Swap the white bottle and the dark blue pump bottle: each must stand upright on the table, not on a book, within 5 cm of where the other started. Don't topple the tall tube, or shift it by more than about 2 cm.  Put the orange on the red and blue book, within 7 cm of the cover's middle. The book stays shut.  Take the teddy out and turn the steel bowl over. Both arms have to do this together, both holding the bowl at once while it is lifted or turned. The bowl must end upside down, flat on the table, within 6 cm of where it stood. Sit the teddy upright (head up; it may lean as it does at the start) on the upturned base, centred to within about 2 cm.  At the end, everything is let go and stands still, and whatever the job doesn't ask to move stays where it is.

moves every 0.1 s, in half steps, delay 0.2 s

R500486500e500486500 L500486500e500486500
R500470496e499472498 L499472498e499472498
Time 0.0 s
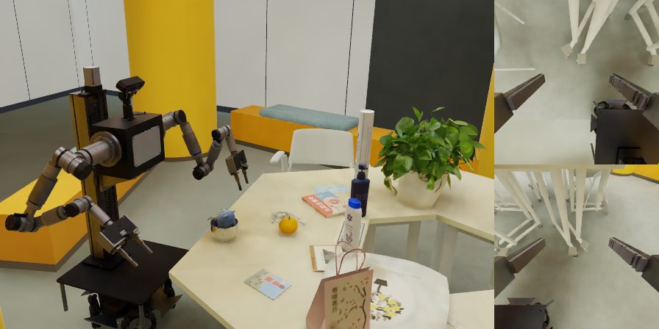C520 R404736629572563471463499407093e283713661 L499736809528596489465500406093e447718838 E500532

R500464496e499464498 L499464496e499464498
R499464498e499464498 L499464498e501464497
R501464497e501464497 L499464498e499464498
R501464497e501464497 L499464498e499464498
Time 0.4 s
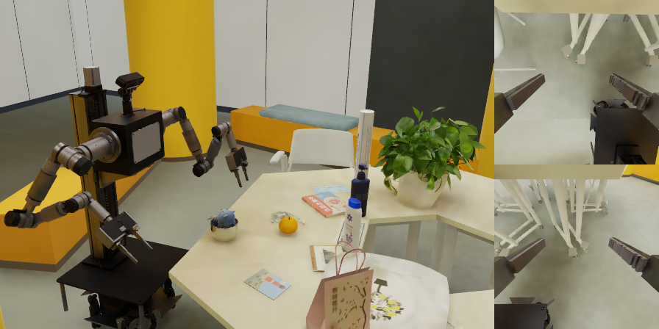C520 R404730629572563471463499407093e283709661 L499730809528596489465500406093e447714838 E500532

R501464497e499464498 L499464498e500464500
R499464498e499464498 L499464498e500464500
R499464498e499464498 L499464498e501466497
R501464497e501466497 L499464498e499466498
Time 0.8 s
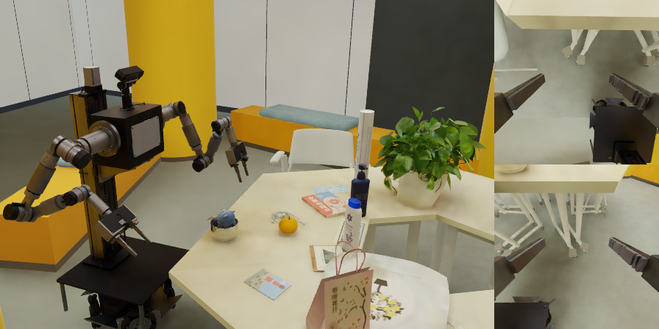C520 R404722629572563471463499407093e283701661 L499722809528596489465500406093e447706838 E500532

R501464497e499464498 L500464500e500464500
R499464498e499464498 L499464498e499464498
R499464496e499464498 L499464498e499466498
R501464497e500466500 L499466498e499466498
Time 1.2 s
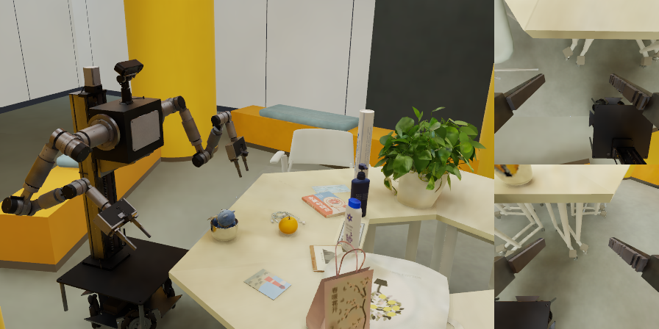C520 R404716629572563471463499407093e283695661 L499716809528596489465500406093e447700838 E500532

R501464497e502466499 L499464498e500464500
R499464498e499464498 L497464499e500464500
R499464498e499464498 L499464498e499466498
R501464497e499464498 L499464498e499464498
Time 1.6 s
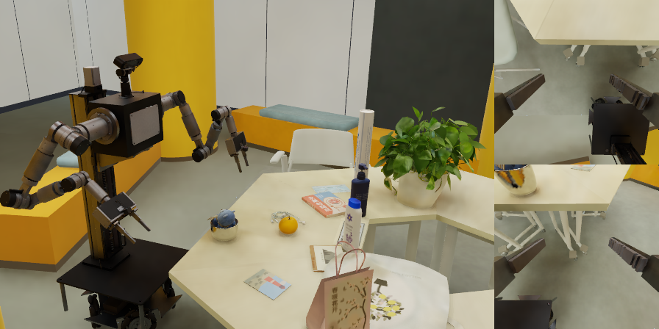C520 R404709629572563471463499407093e283687661 L499709809527596489465499406093e447692838 E500532

R501464497e501464497 L500464500e499464498
R501464497e499464498 L499464498e499466498
R500464496e499464498 L499466498e500466500
R499464498e499464498 L499466498e500466500
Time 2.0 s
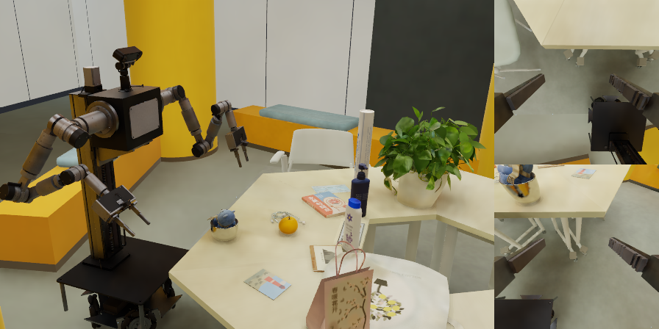C520 R404701629572563471463499407093e283680661 L499701809527596489465500406093e447685838 E500532

R499464498e499464498 L499464498e501466497
R501464497e499464498 L499464498e501464497
R501464497e500464500 L499464498e500464500
R499464498e500464500 L500464500e502464499
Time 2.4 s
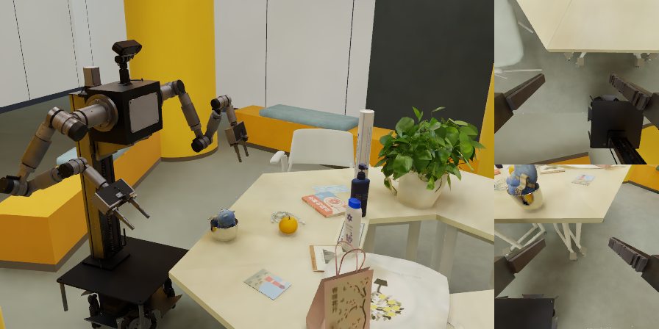C520 R404694629572563471463499407093e283673661 L499695809527596489465499406093e447678838 E500532

R499464498e499466498 L499464498e501466497
R501466497e499464498 L499464498e499466498
R501464497e499464498 L499464498e499464498
R499464498e499464498 L497464499e500464500
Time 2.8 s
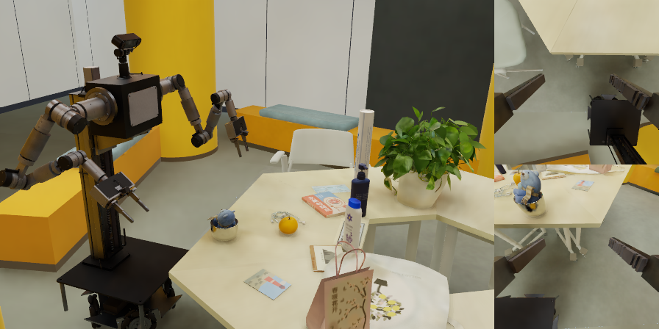C520 R404687629572563471463499407093e283666661 L499688809528596489465499406093e447671838 E500532

R499464496e499464498 L499464498e500466500
R500466496e501466497 L499466498e499466498
R501480497e501480497 L499480498e499480498
R501492497e499494498 L499492498e499494498
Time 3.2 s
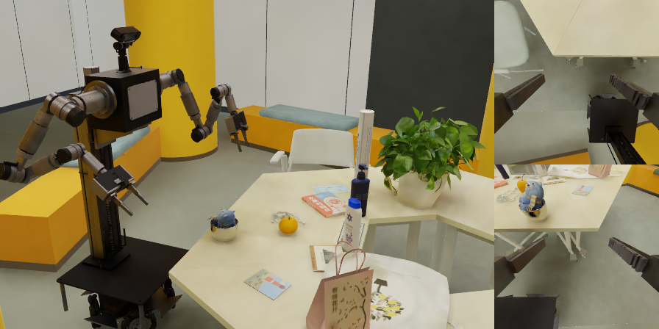C520 R404681629572563471463499407093e283660661 L499682809527596489465499406093e447666838 E500532

Re500498500 Le499500498
Re500498500 Le500500500
Re499498498 Le500500500
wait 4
R519496516499494498500 L492498480496506495500
R536494531500486496500 L485496457491512489500
R561490551500476494500 L473494429486518482500
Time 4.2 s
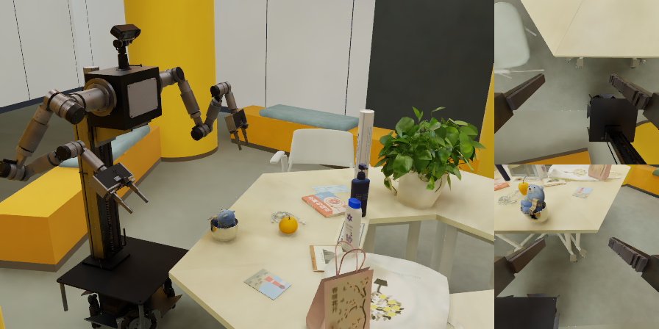C520 R406679630573562471464499407093e286660660 L498679808529595488464500407093e445665837 E500532

R581486567500470494500 L464490407481524475500
R590482572501468491500 L460490397479526474500
R593482574500466489500 L459492394479528474500
R591484575499466492500 L458492392479530474500
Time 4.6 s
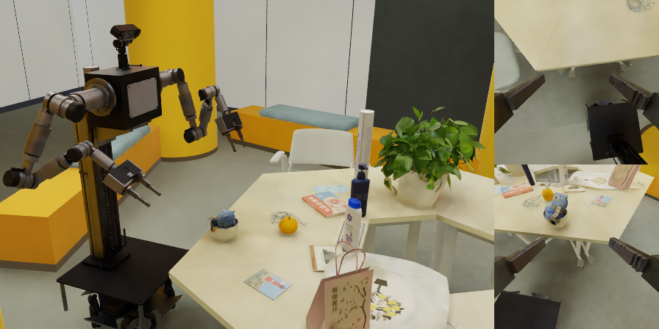C520 R419677641580559485481500402093e295665655 L493678791540588473450496413093e437669837 E500532

R592482573499466492500 L458490396479528474500
R589480570500468489500 L457490394479528474500e414522516
R584484567501470491500 L457490394479528474500e418516521
R561490549500478496500 L461490399477524475500
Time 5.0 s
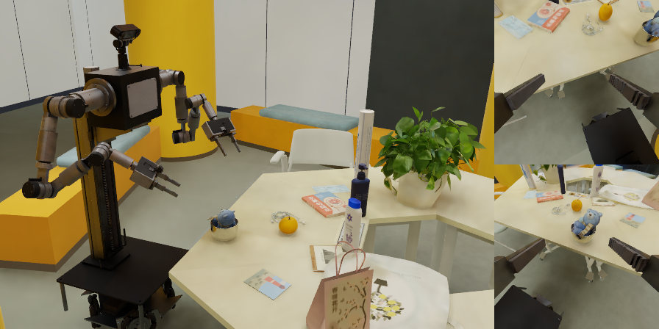C520 R440674659584553509511500401093e316672648 L483675765548570447429496430093e420675841 E500532

R539490532500486496500 L461492406480524478500
R519494514501494497500 L470494432487518484500
R505496502 L481496458491510489500
R500498500 L492498480496506495500
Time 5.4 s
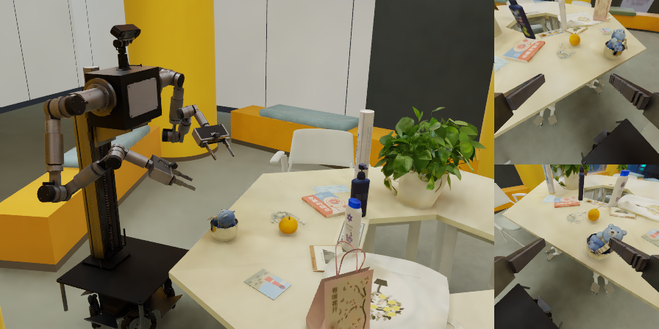C520 R450673667584551520523500403093e326673646 L475673745548552429418498443093e409677845 E500532

L499500496
hold
hold
hold
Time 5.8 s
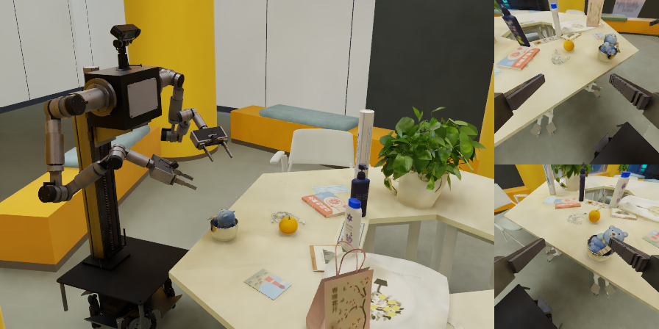C520 R450672667584550520523500403093e327674646 L474673742547550427416499445093e408677846 E500532

B505500501
B510500501
B515500500
B518500500
B519499500
B518499500
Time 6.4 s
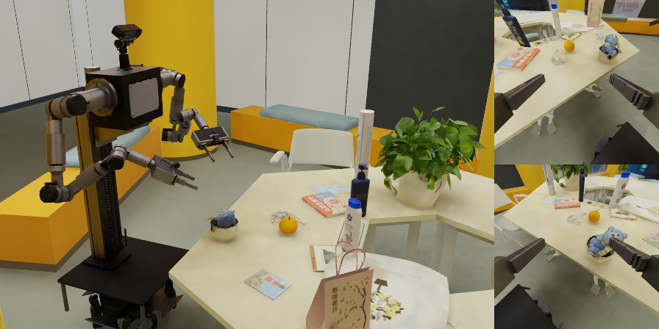C520 R453672666584550520523500403093e330674645 L477673741547550427416499445093e410677845 E500532

B518499500
B518499500
B518499500
B518499500
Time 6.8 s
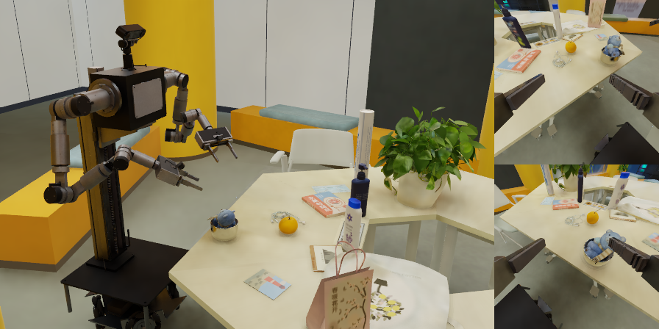C520 R457672664584550520523500403093e334673643 L481673739547550427416499445093e414677843 E500532

B518499500
B518499500
B518499500
B518499500
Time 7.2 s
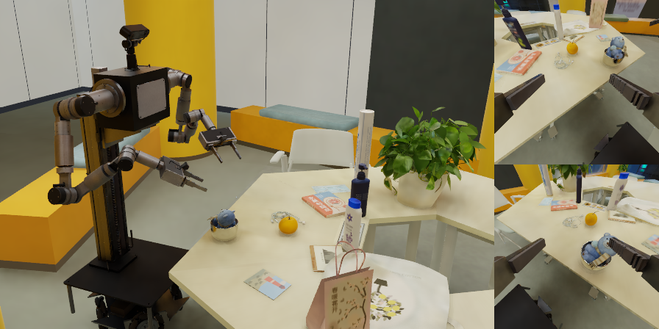C520 R462672662584550520523500403093e339673641 L486673738547550427416499445093e419677841 E500532

B518499500
B519499500
B519498500
B519498500
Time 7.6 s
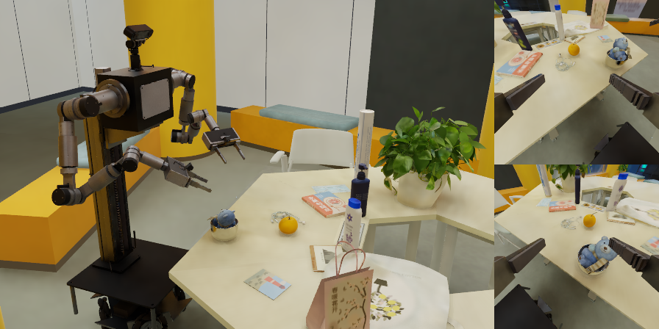C520 R466672661584550520523500403093e343673639 L489673736547550427416499445093e423677839 E500532

B518498500
B518499500
B518499500
B518499500
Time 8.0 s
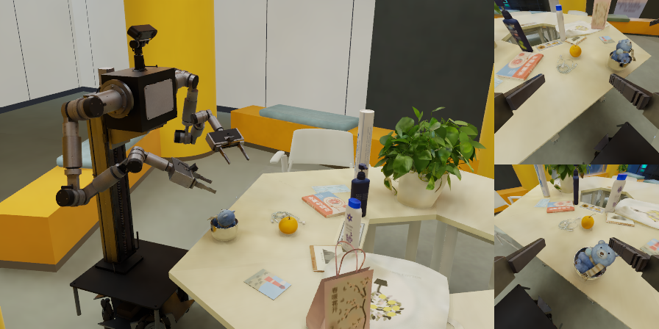C520 R471672658584550520523500403093e348673637 L494673733547550427416499445093e428677837 E500532

B518499500
B518499500
B518499500
B518499500
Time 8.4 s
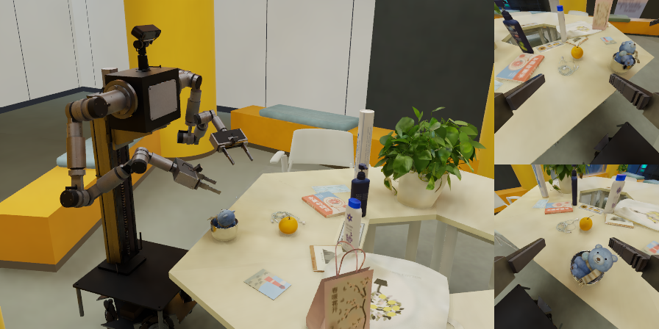C520 R475672656584550520523500403093e352673635 L499673732547550427416499445093e432677835 E500532

B518499500
B518499500
B519499500
B519499500
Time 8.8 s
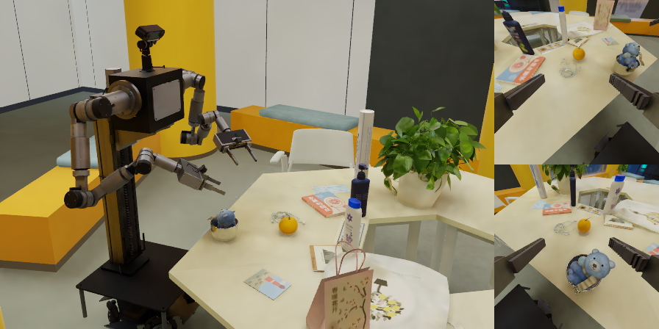C520 R479672655584550520523500403093e356673633 L503673730547550427416499445093e436677833 E500532

B519498500
B518498500
B518498500
B518499500
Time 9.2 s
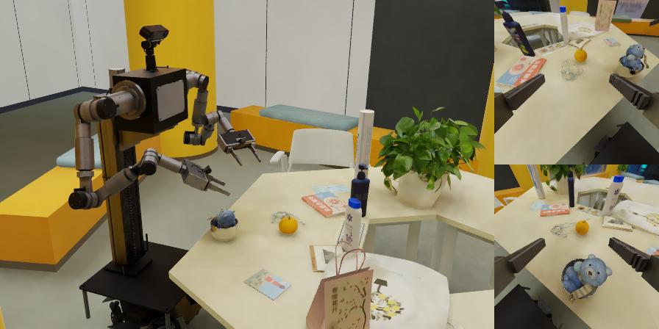C520 R484672652584550520523500403093e361673631 L508673727547550427416499445093e441677831 E500532

B518499500
B518499500
B518499500
B518499500
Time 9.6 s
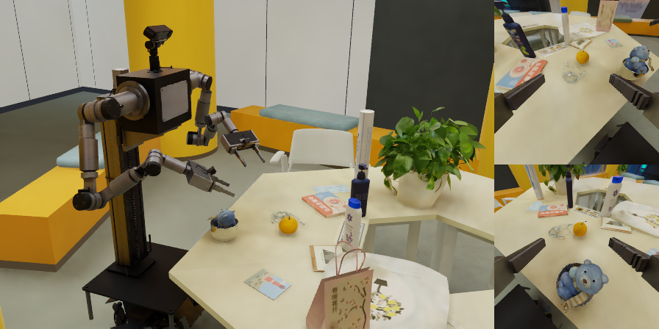C520 R488672650584550520523500403093e365673629 L512673726547550427416499445093e445677829 E500532

B518499500
B518499500
B519499500
B519499500
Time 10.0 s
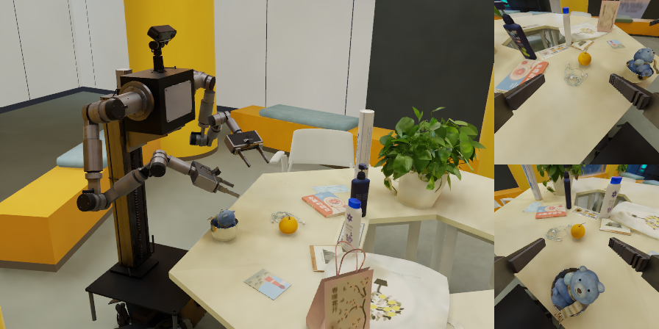C520 R493672649584550520523500403093e370673627 L517673724547550427416499445093e450677827 E500532

B519499500
B518499500
B518498500
B518498500
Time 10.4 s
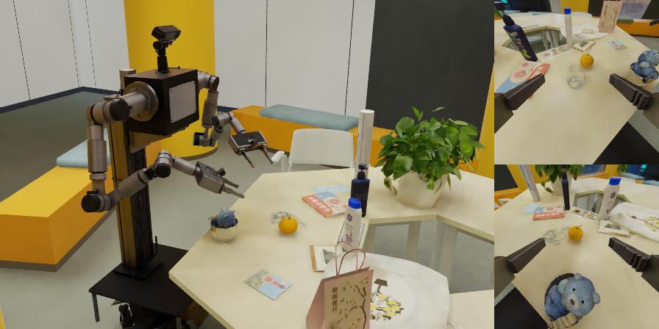C520 R497672647584550520523500403093e374673625 L521673722547550427416499445093e454677825 E500532

B518498500
B518499500
B518499500
B518499500
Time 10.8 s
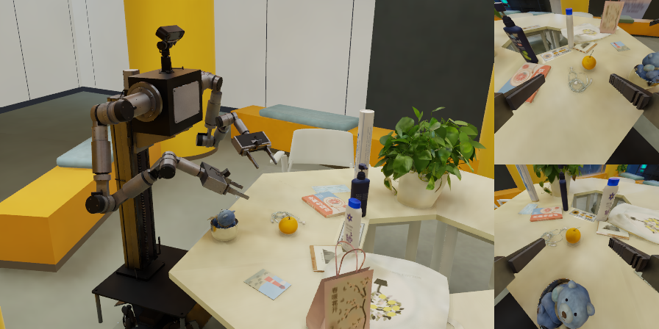C520 R502672644584550520523500403093e379673623 L526673719547550427416499445093e459677823 E500532

B518499500
B518499500
B518499500
B519499500
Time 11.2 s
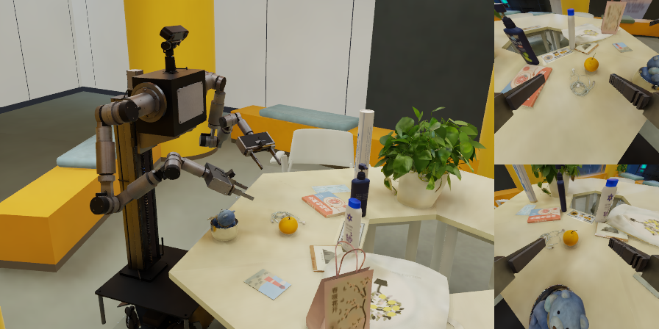C520 R506672643584550520523500403093e383673621 L530673718547550427416499445093e463677821 E500532

B519499500
B519499500
B518499500
B518499500
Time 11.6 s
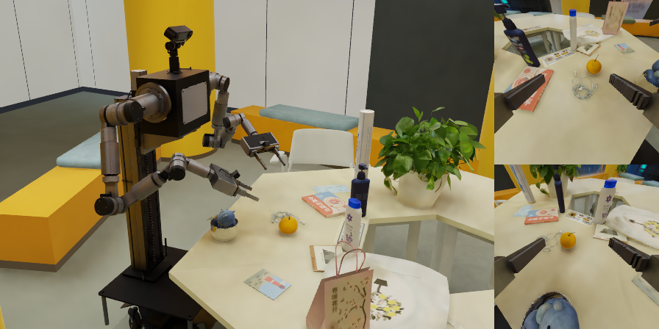C520 R511672641584550520523500403093e388673619 L535673716547550427416499445093e468677819 E500532

B518498500
B518498500
B518498500
B518499500
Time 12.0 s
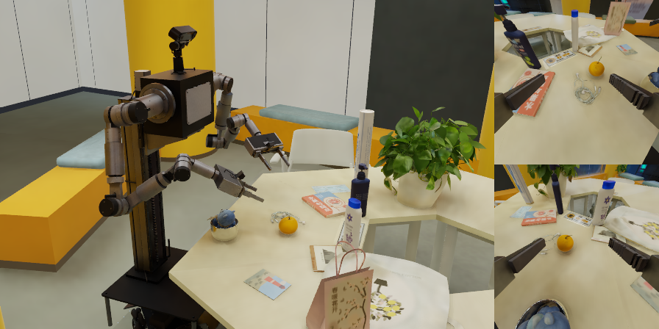C520 R515672639584550520523500403093e392673617 L538673714547550427416499445093e472677817 E500532

B518499500
B518499500
B518499500
B519499500
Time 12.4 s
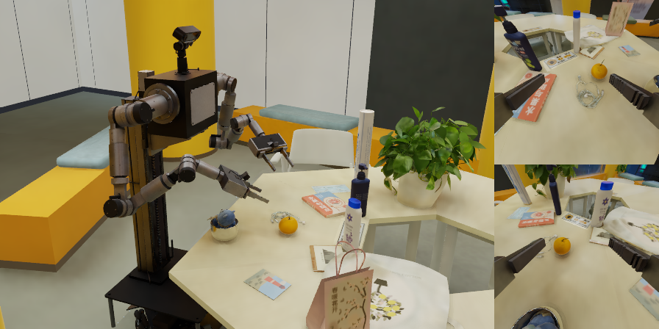C520 R520672636584550520523500403093e396673615 L543673712547550427416499445093e477677815 E500532

B519499500
B519499500
B518499500
B518499500
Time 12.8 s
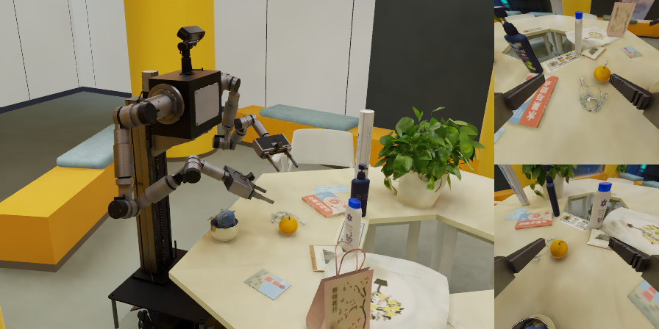C520 R524672634584550520523500403093e401673613 L548673710547550427416499445093e481677813 E500532

B518499500
B518499500
B518499500
B518498500
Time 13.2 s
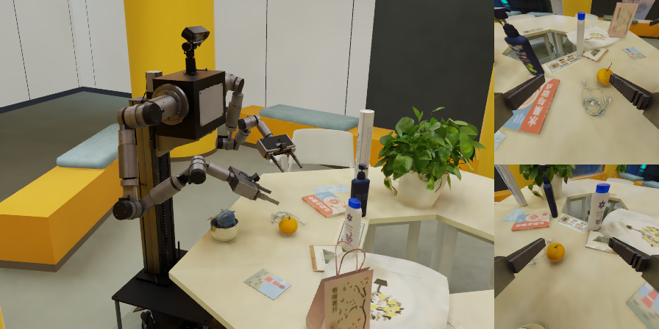C520 R529672633584550520523500403093e405673611 L552673708547550427416499445093e486677811 E500532

B518498500
B518498500
B518499500
B518499500
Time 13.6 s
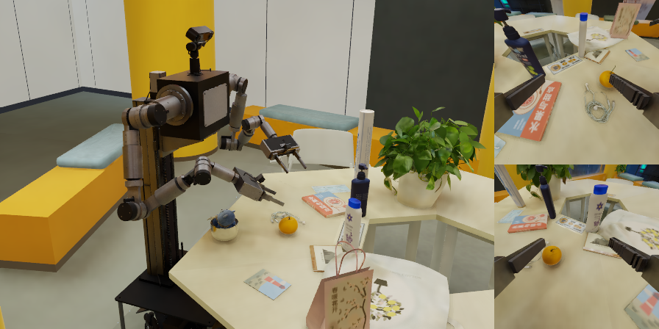C520 R533672630584550520523500403093e410673609 L557673706547550427416499445093e490677809 E500532

B518499500
B519499500
B519499500
B519499500
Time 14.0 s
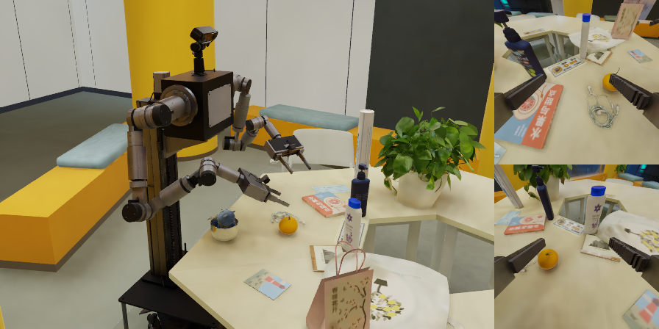C520 R537672629584550520523500403093e414673607 L561673704547550427416499445093e494677807 E500532

B518499500
B518499500
B518499500
B518499500
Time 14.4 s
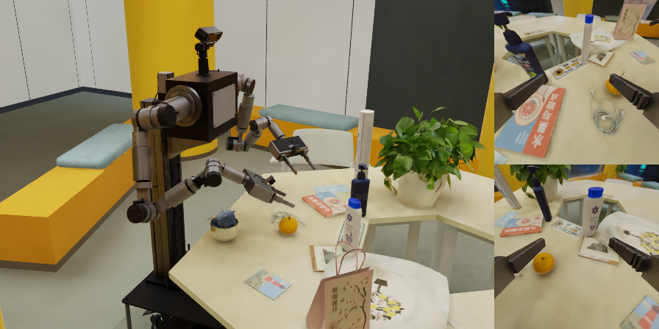C520 R542672627584550520523500403093e419673605 L566673702547550427416499445093e499677805 E500532

B518499500
B518498500
B518498500
B518498500
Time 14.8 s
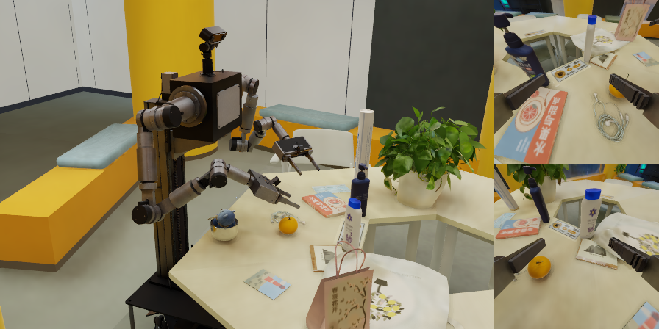C520 R546672625584550520523500403093e423673603 L570673700547550427416499445093e503677803 E500532

B518499500
B513499500
B509500500
hold
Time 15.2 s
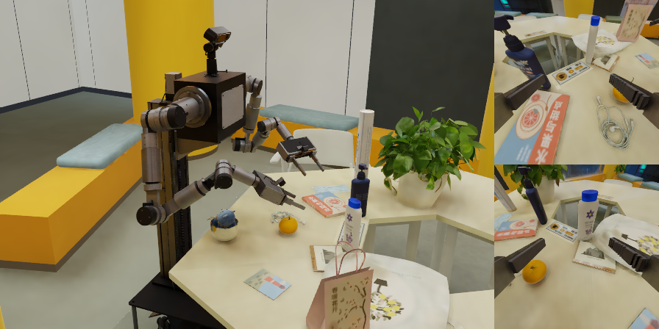C520 R551672623584550520523500403093e427673601 L574673698547550427416499445093e507677801 E500532

hold
hold
hold
hold
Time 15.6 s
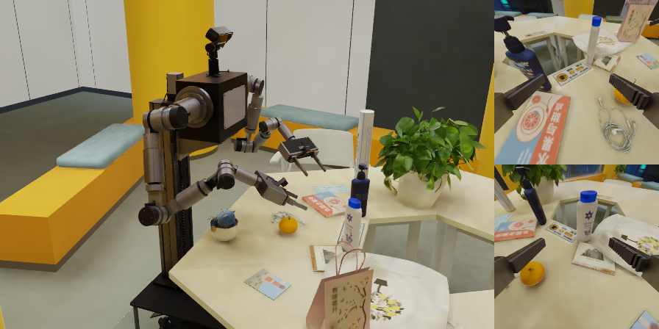C520 R551672622584550520523500403093e428673601 L575673697547550427416499445093e508677801 E500532

L485510491502502499500
L471522482503506501500
L451538468506510504500
L438548458508512503500
L429552453508514503500
L427556452509514505500e452500472
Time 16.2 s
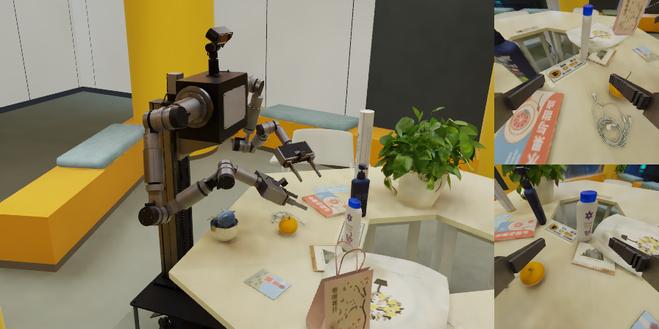C520 R551672622584550520523500403093e428673601 L566681691541554427413501451093e504677799 E500532

L427556452509514505500e447498465
L426556450509514505500
L432552454508514503500
L438546458508514503500
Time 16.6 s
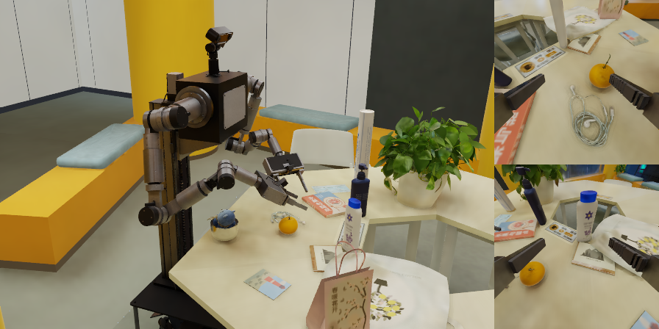C520 R551672622584550520523500403093e428673601 L550694681531561427408501461093e496677794 E500532

L456532470505510502500e455492469
L473518481503504501500e447490470
L485510491
L497500497
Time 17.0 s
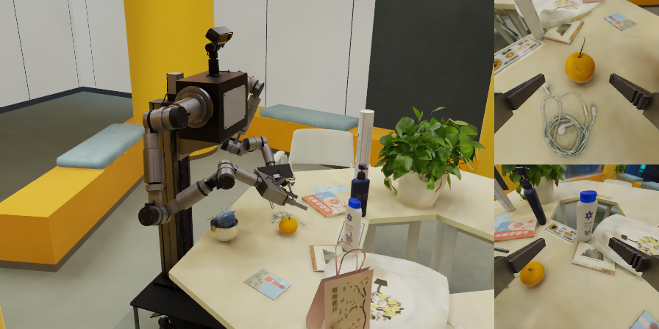C520 R551672622584550520523500403093e428673601 L539701674525564427405501468093e491676790 E500532

hold
hold
L507512484
L511526468
L516534455
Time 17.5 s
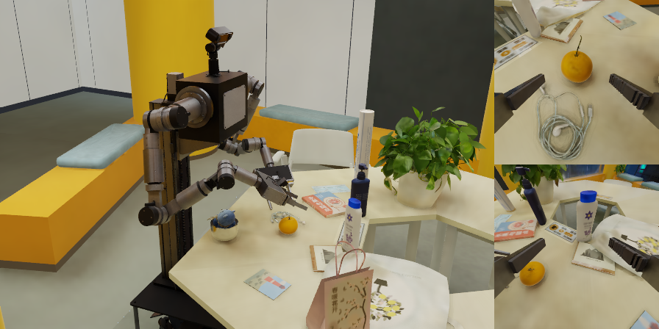C520 R551672622584550520523500403093e428674601 L539702673524565428405501469093e488676787 E500532

L520538449e500494452
L517536452e495492455
L513530458
L511524468
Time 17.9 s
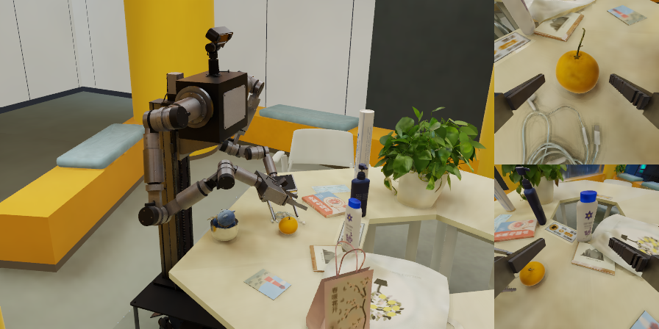C520 R551672622584550520523500403093e428674601 L542711662524565428405501469093e490675780 E500532

L509518475
L506508487500500500460
L501500497500500500460
L500498500500500500469
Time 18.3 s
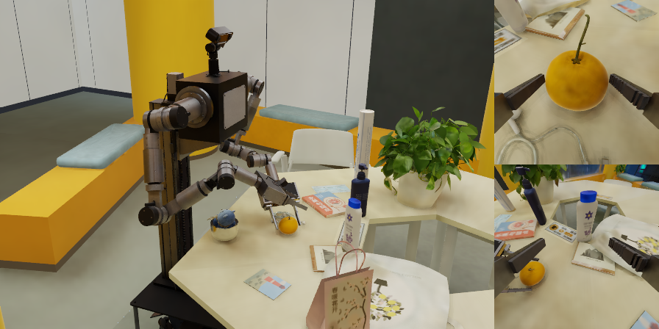C520 R551672622584550520523500403093e428674601 L544716658524565428405501469087e492674776 E500532

L500498500500500500480
L500500500500500500482
L500500500500500500482
L500498500500500500482
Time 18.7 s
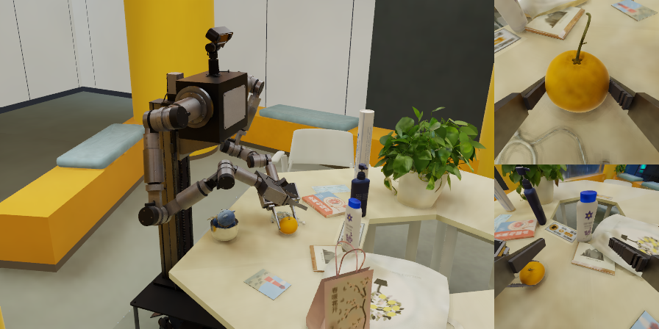C520 R551672622584550520523500403093e428674601 L544716657524565428405501469069e491674775 E500532

L500484500
L500470500
L500456500e484492483
L500446500e482490477
L499456498
L499470498
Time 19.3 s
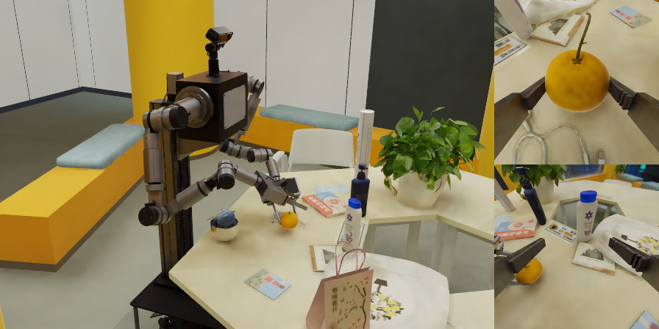C520 R551672622584550520523500403093e428674601 L544707658524565428405500469069e490674773 E500532

L500486500
L502496499
hold
hold
